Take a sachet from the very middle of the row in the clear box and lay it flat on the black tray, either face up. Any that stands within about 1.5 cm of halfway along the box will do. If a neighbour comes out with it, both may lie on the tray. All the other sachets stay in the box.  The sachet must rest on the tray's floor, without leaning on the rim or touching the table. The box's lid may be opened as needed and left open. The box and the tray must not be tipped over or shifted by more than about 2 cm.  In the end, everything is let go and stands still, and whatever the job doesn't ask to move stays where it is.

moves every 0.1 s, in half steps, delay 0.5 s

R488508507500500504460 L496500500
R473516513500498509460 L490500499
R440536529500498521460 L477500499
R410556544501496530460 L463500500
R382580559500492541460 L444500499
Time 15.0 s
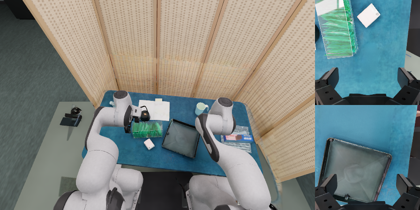C555 R586733362499600501491501400085e575650243 L461734371502600498491499400085e450650254

R368598567500490548460 L433500499
R361610571496490555460 L423500497
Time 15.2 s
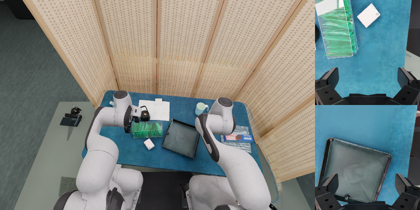C555 R586733362499600501491501400073e575650243 L461734371502600498491499400085e450650254

R360614574497490559463 L420500497
R373612571497490559472 L417500496
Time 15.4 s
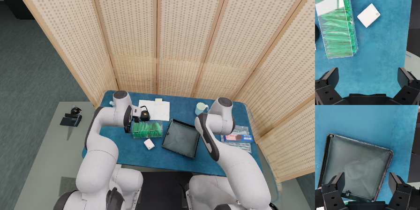C555 R582734364495600502491501400059e575649244 L461734371503600498491499400085e450650254

R384606572498490558481 L417498496
R399598570499490556490 L422498496
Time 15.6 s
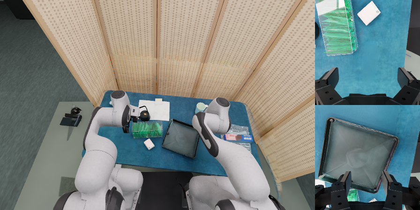C555 R570740369482598503493502400037e578647251 L456735371503600498492499400085e450650254

R407594571501490555500 L425500496
R415594569501492547500 L432500497
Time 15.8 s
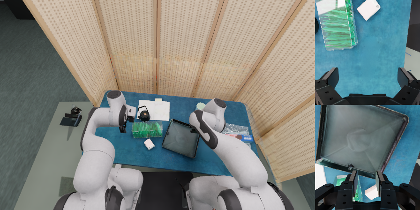C555 R562745372470595502495501400023e580645258 L452735371503600498492499400085e450650254

R416594563501492543500 L439502498
R430580551500492532499 L451502498
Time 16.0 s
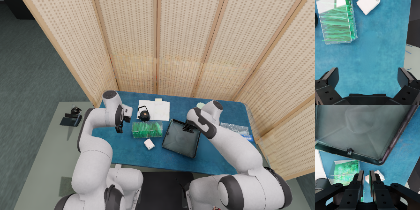C555 R550755377451587500497499400002e582642272 L445735371503600499492499400085e451650254

R442564544499492526499 L461504499
R462540530500494516499 L473504501
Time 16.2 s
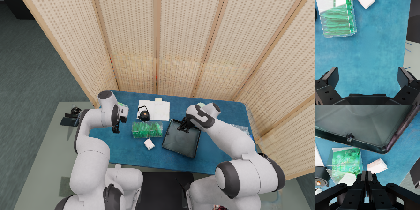C555 R542760381439579500499499400002e581642283 L440734371503600499492499400085e451650254

R476522523501496511499 L480504502
R485508513501496506499 L485504502
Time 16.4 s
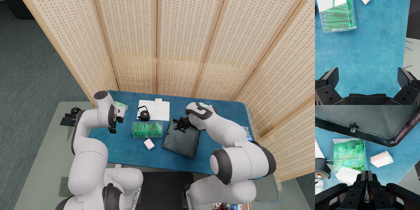C555 R536766384431572500500500400002e578644294 L436734371503600500492500400085e451650254

R488502507500498504499 L485504502
R489500504 L487504501
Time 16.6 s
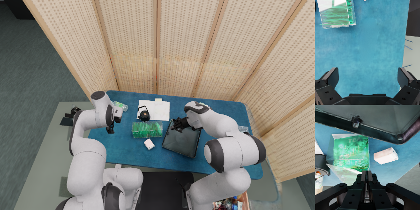C555 R533771386427568499501500400002e576645301 L434734371503600500492500400085e451650254

R489502501 L488504500
R491504500 L491502500
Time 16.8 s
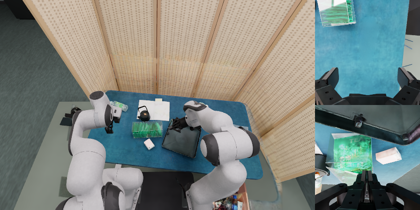C555 R531774389425566498502499400002e574647307 L433734371503600500492500400085e451650254

R496506500 L496502500
R499506503
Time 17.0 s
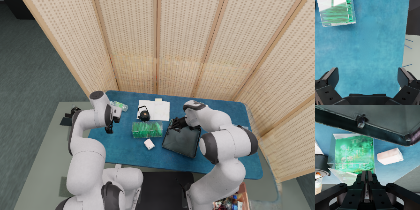C555 R531774389425566498503500400002e574647308 L433734371503600499492500400085e451650254

R501504502
hold
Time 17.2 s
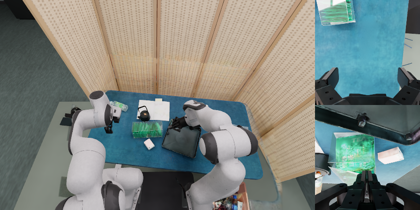C555 R530774390424565498503500400002e574648308 L432734371503600499491499400085e451649255

hold
hold
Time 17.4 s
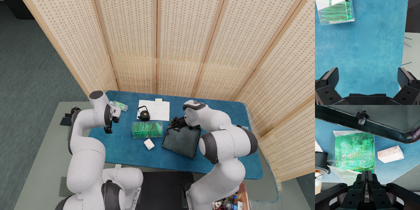C555 R529774389424565497503500400002e574648308 L431735371502600498491499400085e451649255

hold
R495518503
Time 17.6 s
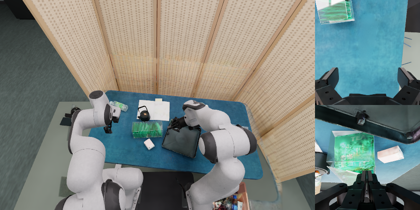C555 R529775390424564497503499400002e573648309 L431735371502600498491498400085e451649256

R489538509501498502499
R479556507
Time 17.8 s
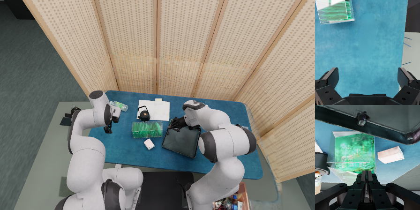C555 R529775390423564497503499400002e573648309 L431735371502600498491498400085e451649256

R471568505
R465558503
R463540503
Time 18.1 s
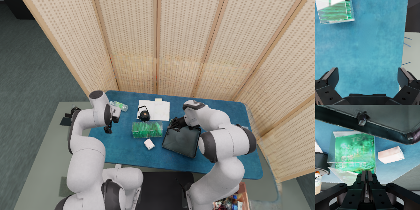C555 R529775390423564497503500400002e573648310 L431735371502600498491498400085e451649256

R461514504
R459494505
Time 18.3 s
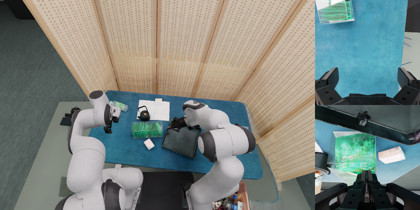C555 R528776390423564498503500400002e573649311 L431735371502600498491498400085e451649256

R462478505
R464468506501504493499
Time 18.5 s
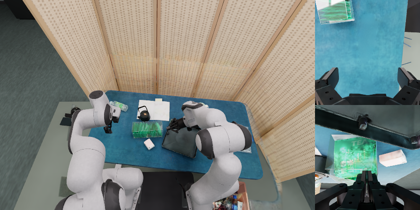C555 R526782390422563497504500400002e571651315 L431735371502600498491498400085e451649256

R475452512503502494499
R481438520508500493499
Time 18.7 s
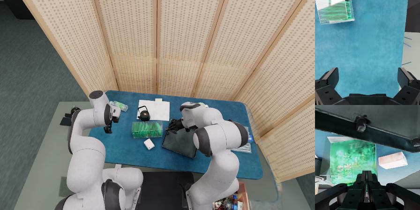C555 R524784390422562496505499400002e570652317 L431735371502600498491498400085e451649256

R492428534515492494499
R499424544521486493499
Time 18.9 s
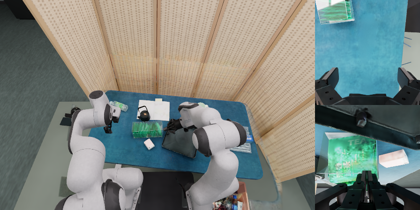C555 R520783390421562495506500400002e569652317 L431735371502600498491498400085e451649256

R501432559530478492499
R502440570537472496499
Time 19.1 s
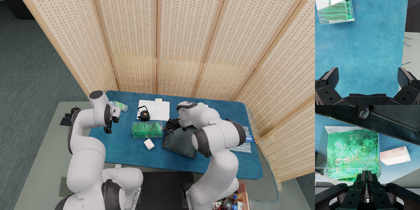C555 R517781391421561495507500400002e568652316 L431735371502600498491498400085e451649256

R505458578542464497499
R505474582545460498499
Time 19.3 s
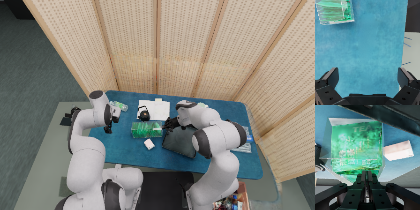C555 R516778392421561496508503400002e568651315 L431735371502600498491498400085e451649256

R497490568545458498499
R487500551545458498499
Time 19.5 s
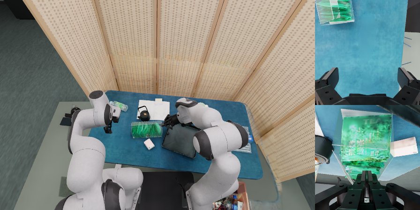C555 R515773396422562496511509401002e569651314 L431735371502600498491498400085e451649256

R469506522543452490519
R455508498543446478519
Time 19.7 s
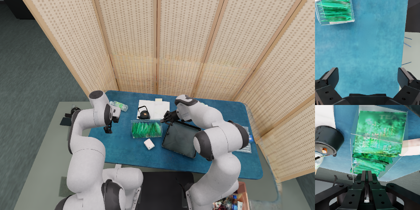C555 R514768402422563498518518403002e569650313 L431735371502600498491499400085e451649255

R440506474543434458516
R427506460546424440508
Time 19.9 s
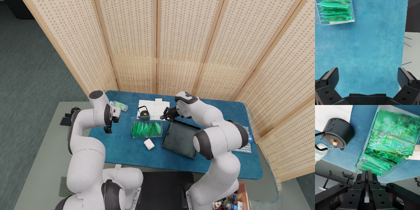C555 R514764409422563498529533410002e569652316 L431734371502600498491499400085e451649255

R417506450551418423500
R410500442553416415500
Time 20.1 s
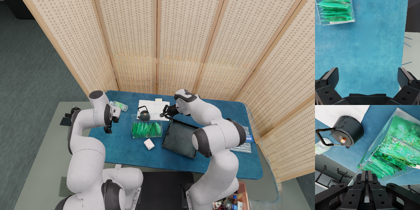C555 R513764411423563498535540415003e568652317 L431734371502600498491499400085e451649255

R415494442552422416500
R424490446550428422500
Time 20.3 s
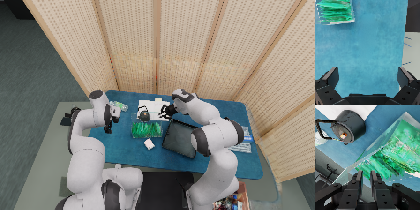C555 R510765410426567493549546426017e567653318 L431734371502600498491499400085e451649255

R444490462542444440500
R463490479535460455500
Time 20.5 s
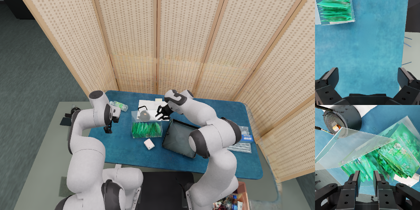C555 R505767407439578486570544443021e564653317 L431734371502600498491499400085e451649255

R485490497523478476500
R500488512515492487500
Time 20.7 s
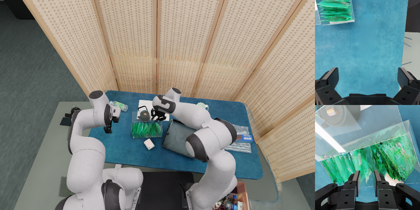C555 R496769400468593485593527473021e558653313 L431734371502600498491499400085e451649255

R505488518510500494500
R505488518508502498500
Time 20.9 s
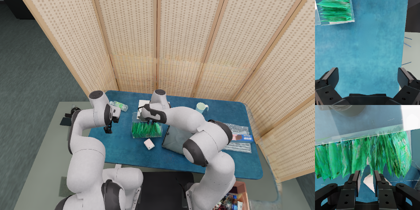C555 R491769395484598488598515489021e555652311 L431735371502600498491499400085e451649255

R504488516506504499500
R502488515506504499500
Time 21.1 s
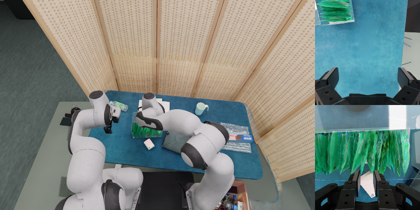C555 R487769392496600494600504502021e553652309 L431735371502600498491499400085e451649255

R500490512506504499500
R498492505
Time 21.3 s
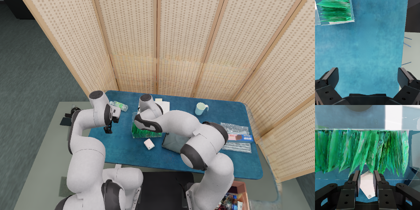C555 R487769392499600496600501505021e552652309 L431735371502600498491499400085e451649255

R497496502
R496498497
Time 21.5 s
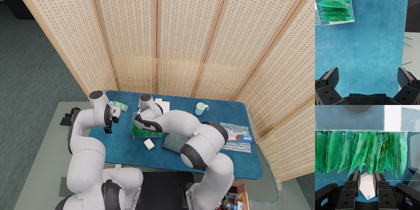C555 R488769392500600497600500505021e552652309 L431735371502600498491499400085e451649255

hold
hold
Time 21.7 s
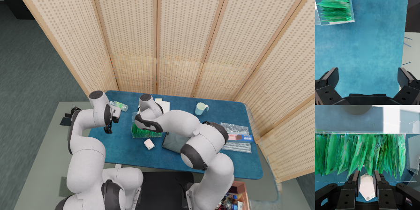C555 R488768394501600498600499504021e552652309 L431735371502600498491499400085e451649255

hold
hold
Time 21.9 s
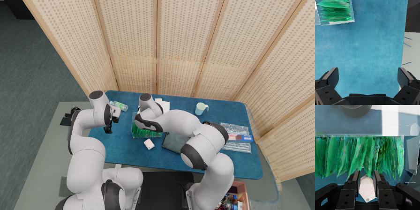C555 R488768394501600499600499504021e552652309 L431735371502600498491499400085e451649255

R503500496
R503500496
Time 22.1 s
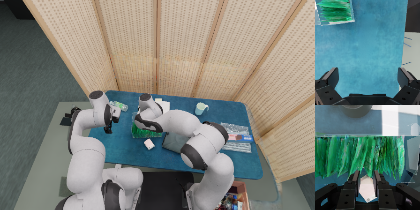C555 R488768394501600499600499503021e553652309 L431735371502600498491499400085e451649255

R503500496
R503500496
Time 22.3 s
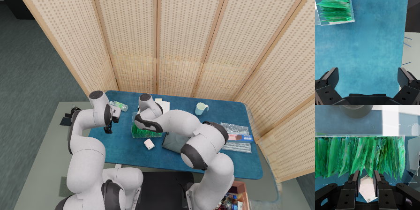C555 R487768394501600500600499503021e553652309 L431735371502600498491499400085e451649255

R498524497500498500500
R493548495
R493576495
R493594499
R494586506
R494578510
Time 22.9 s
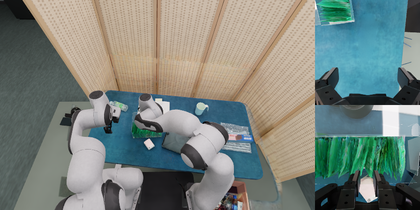C555 R487768394500600500600500503021e553652309 L431735371502600498491499400085e451649255

R494568510
R492548511
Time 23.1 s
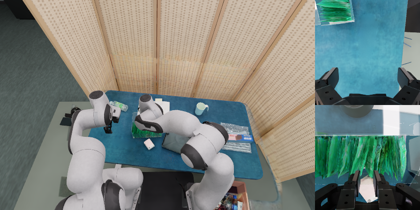C555 R487771393500600500600500504021e552653310 L431735371502600498491499400085e451649255

R494536510
R494526510
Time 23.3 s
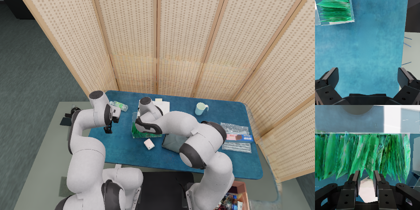C555 R487777392500600500600500504021e550654311 L431735371502600498491499400085e451649255

R494518510
R493514508
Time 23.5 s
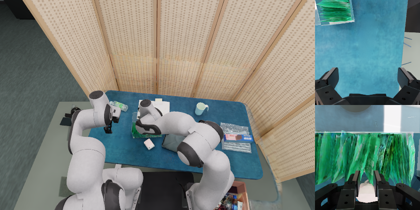C555 R487781392500600500600500504021e549656313 L431735371502600498491499400085e451649255

R493512508
R493512508
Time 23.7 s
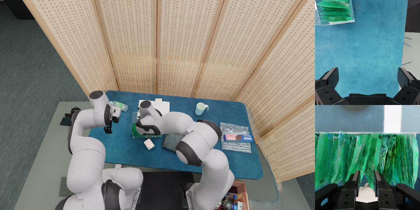C555 R487784392501600500600499504021e548656314 L431735371502600498491499400085e451649255

R493512508
R493512508
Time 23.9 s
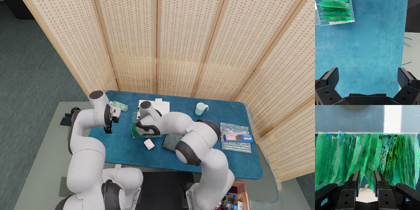C555 R487784393501600500600499504021e548657314 L431735371502600498491499400085e451649255

R493510508498500501511
R495512507498500501511
R497512506498500501520
